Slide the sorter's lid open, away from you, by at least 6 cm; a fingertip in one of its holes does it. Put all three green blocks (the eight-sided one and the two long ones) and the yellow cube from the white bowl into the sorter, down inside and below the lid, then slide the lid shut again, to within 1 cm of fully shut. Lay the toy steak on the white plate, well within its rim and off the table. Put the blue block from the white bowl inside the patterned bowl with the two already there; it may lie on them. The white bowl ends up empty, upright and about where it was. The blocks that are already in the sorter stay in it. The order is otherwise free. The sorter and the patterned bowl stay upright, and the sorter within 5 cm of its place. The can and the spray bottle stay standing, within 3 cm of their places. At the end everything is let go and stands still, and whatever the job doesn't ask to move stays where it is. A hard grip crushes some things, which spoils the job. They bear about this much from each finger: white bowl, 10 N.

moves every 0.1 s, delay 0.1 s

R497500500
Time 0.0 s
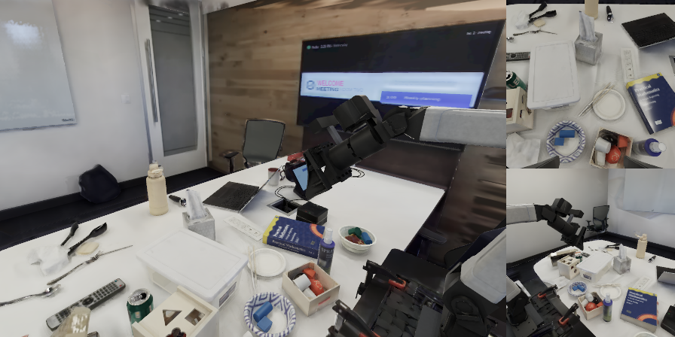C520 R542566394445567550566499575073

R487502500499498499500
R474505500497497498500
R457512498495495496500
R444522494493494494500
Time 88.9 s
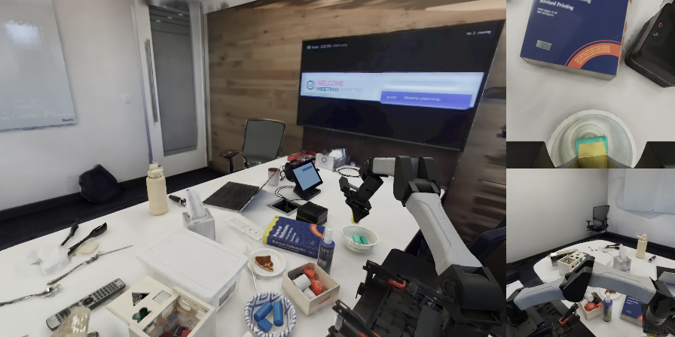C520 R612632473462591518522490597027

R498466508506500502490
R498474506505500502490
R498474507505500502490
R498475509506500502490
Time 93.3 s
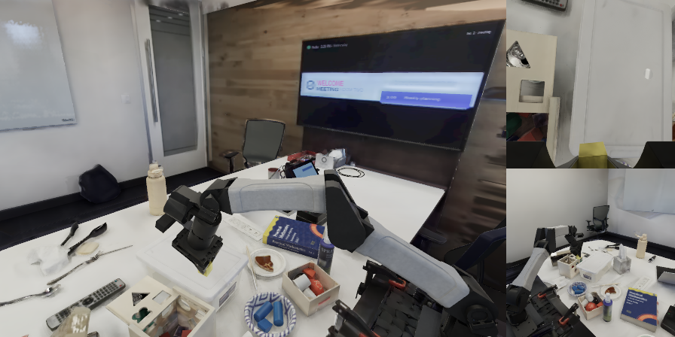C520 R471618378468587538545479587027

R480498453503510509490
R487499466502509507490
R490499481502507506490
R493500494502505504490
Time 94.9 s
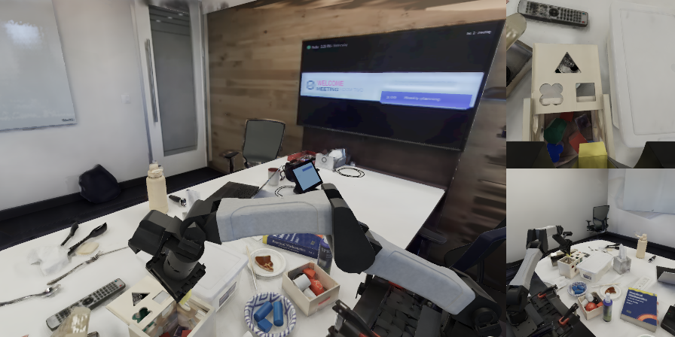C520 R463617360463582544555481581027

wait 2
R499514501
R498529502501501498490
R501535502501501496490
R502542503501501495490
R497540504501502499490
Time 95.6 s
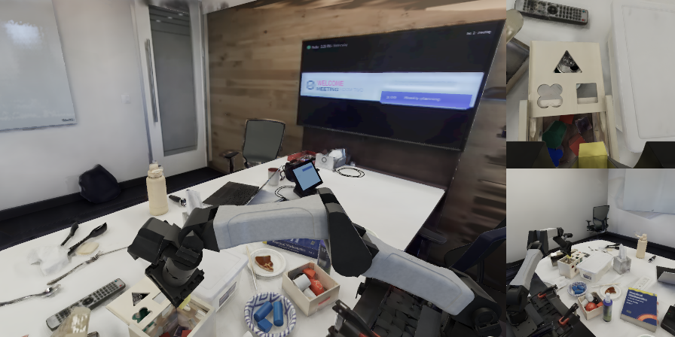C520 R462623360464582545556480581027

R493535504502502502490
R495535505502503501490
R500542505502502498490
R501546505502502498490
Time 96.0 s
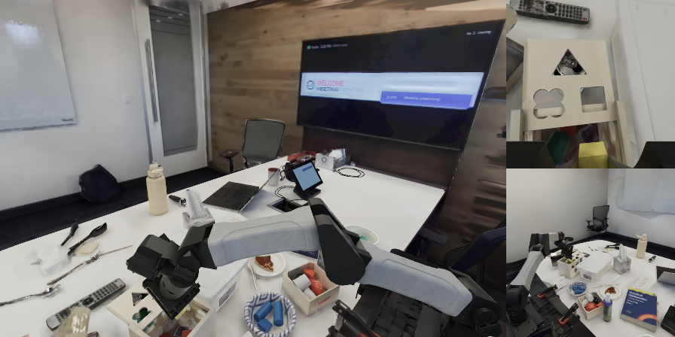C520 R459632361462579547558481579027

R498542505503501499490
R497537506503501500490
R497530505503500500490
R497523504503500501490
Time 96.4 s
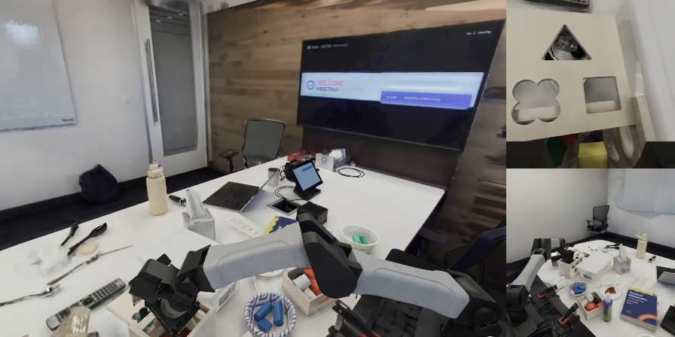C520 R458645362463578550559478578026

R498517503
R499512503
R499508502501499500515
R498504502501499501515
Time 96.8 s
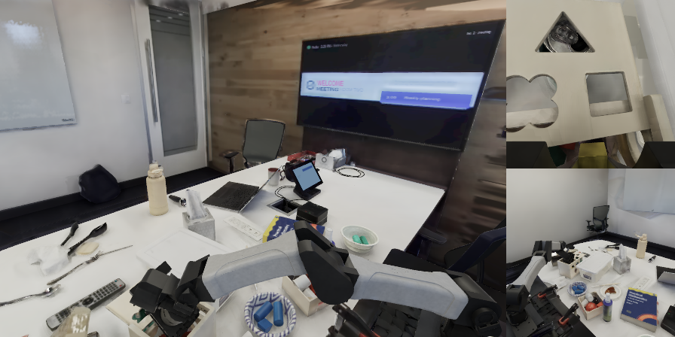C520 R458650363463577551560478577026

R498501502501499501515
R501502501
R499493501501499501500
R495483501501499503500
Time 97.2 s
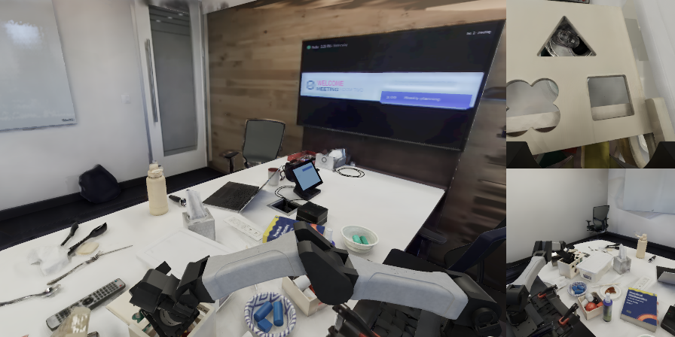C520 R456650363461576551560479577041

R496473500
R497462500500499502500
R499449498498499502500
R497434496497499504500
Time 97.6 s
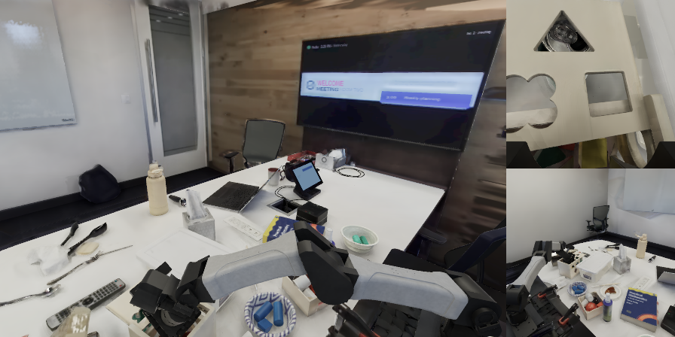C520 R459650363464578551559477577041

R496425495497498506500
R498425493496499506500
R509433494496499501500
R518445494496499497500
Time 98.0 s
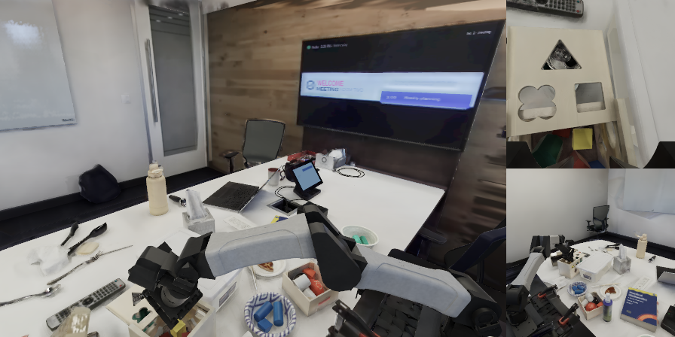C520 R461634363465579551559477577041

R514450496498499499500
R508446498499499502500
R501450499499499505500
R496458499499499507500
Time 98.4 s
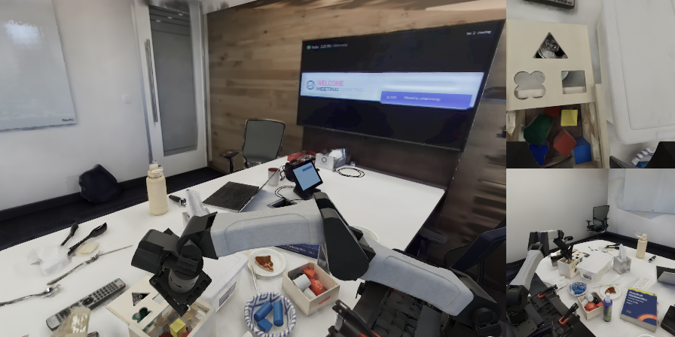C520 R467625362472582550557473578041

R493466499499499507500
R495472499499499506500
R495475499499499505500
R496475499499499505500
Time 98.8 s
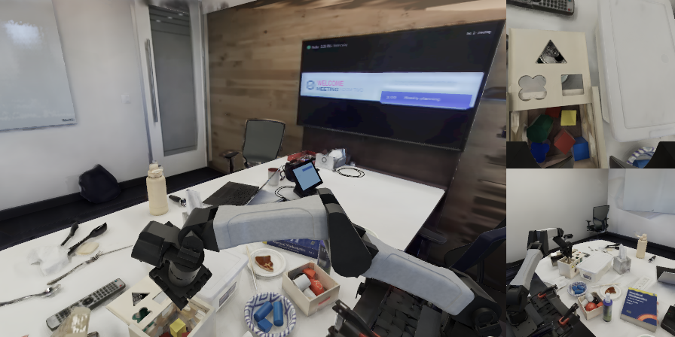C520 R467621362471582550557473578041

R495475499499499505500
R496477499499499505500
R497483499500499504500
R499492500
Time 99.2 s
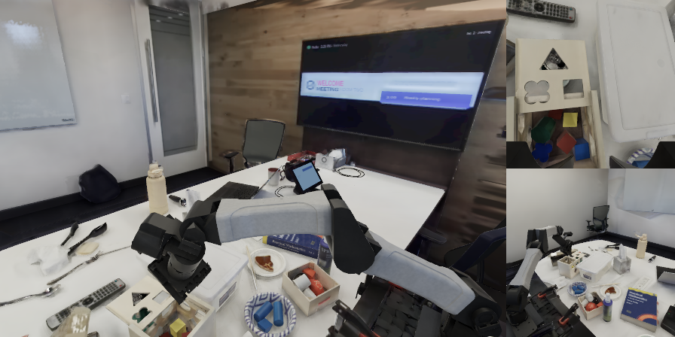C520 R466616362467580549558476578041

R502504500
R504514500500499496500
R504515500500499496500
R503513500500499496500
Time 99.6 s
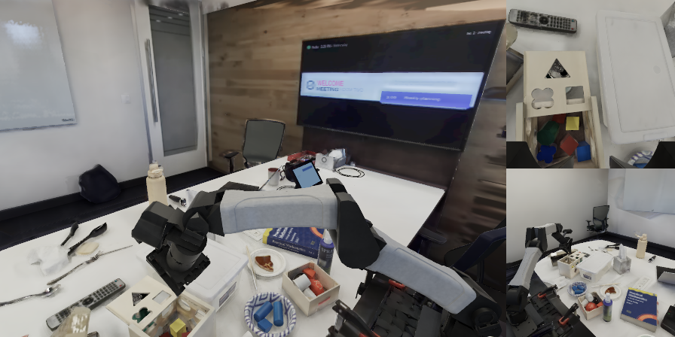C520 R465612362464579549559478578041

R502511500
R501509500
R500509500
R499507500
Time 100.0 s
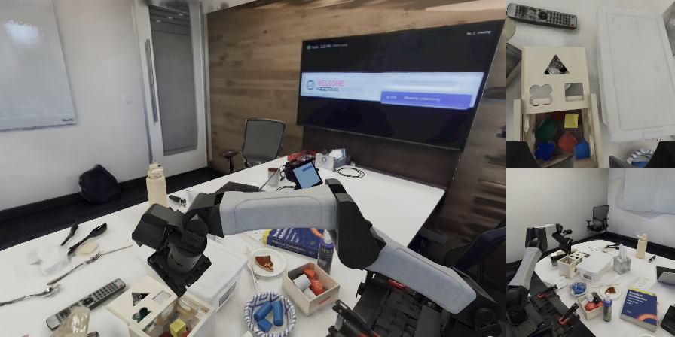C520 R466613362466580549558477578041

R499504500
hold
hold
R499498500
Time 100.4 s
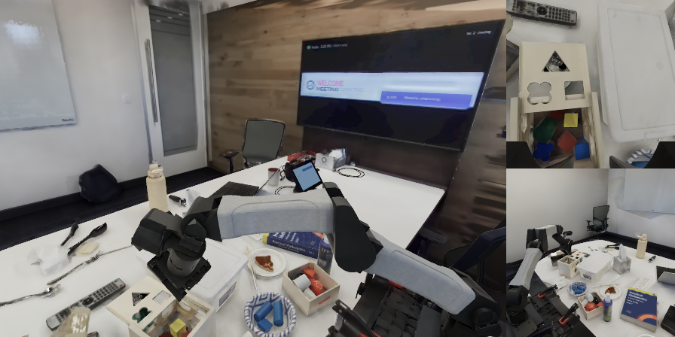C520 R466615362467581549557476578041

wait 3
R501500503
R504502511500500499500
R508504523499499497500
R514507539499499494500
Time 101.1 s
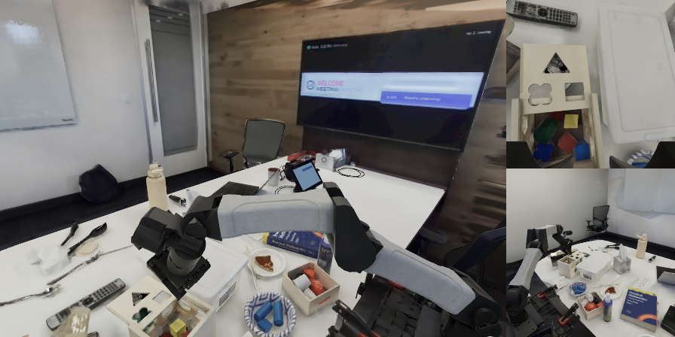C520 R466615363467581549557476579041

R521507555499498491500
R527508566499497490500
R534511572498495488500
R542515577497493486500
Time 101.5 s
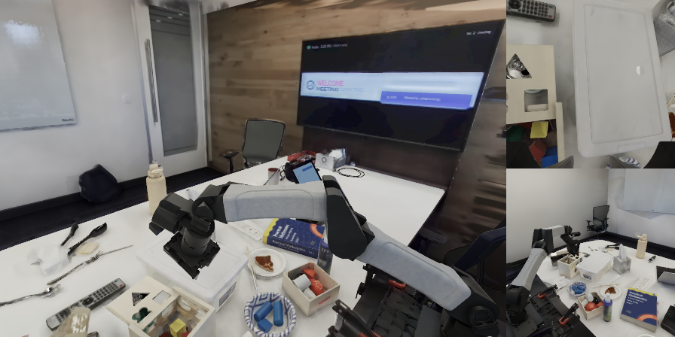C520 R472617381473583548555473579041

R548515580495492486500
R556517583494490486500
R565520584493489485500
R574524582491487485500
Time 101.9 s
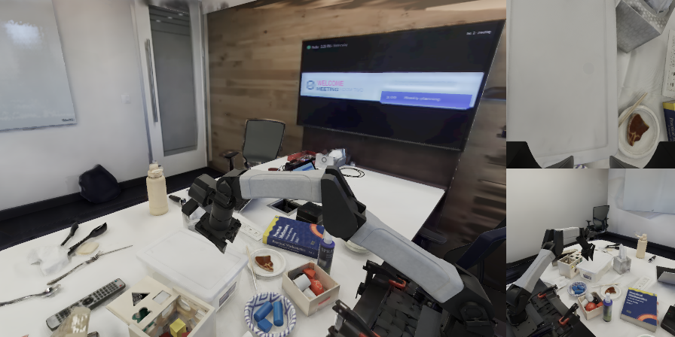C520 R487619410481588544550470581041

R581525579490486487500
R588526574489485489500
R593527569488484491500
R595523564489483494500
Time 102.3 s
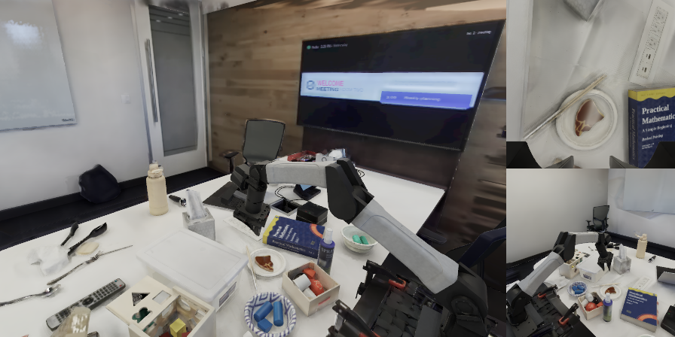C520 R515625439489593534541473587041

R597522557490483496500
R599524547490483498500
R598525538490483500500
R596525530492483502500
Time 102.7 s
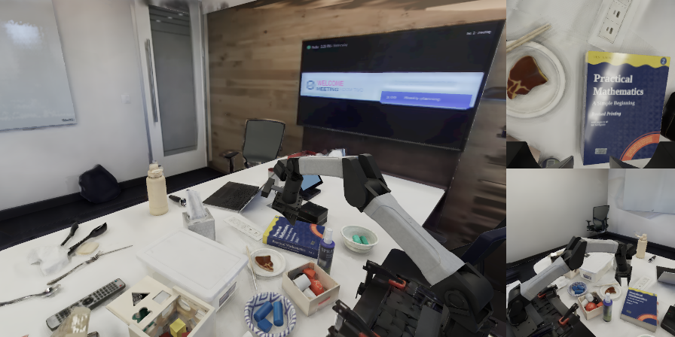C520 R549629461489596526533479592041

R593524522493483503500
R588523515495484504500
R581518512497485505500
R574517507498486506500
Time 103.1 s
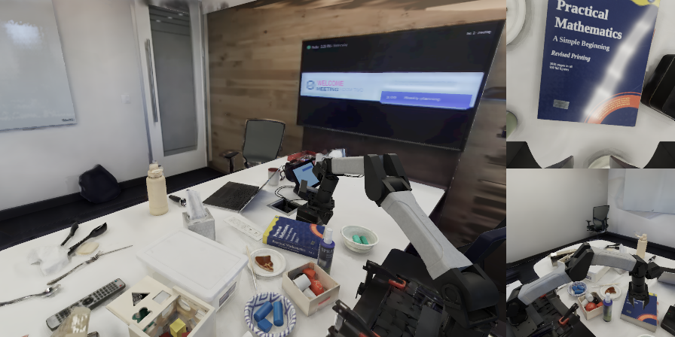C520 R583634471484597518524486596041

R566515503500487506500
R558515498500488506500
R548515494500490505500
R537511495501491504500
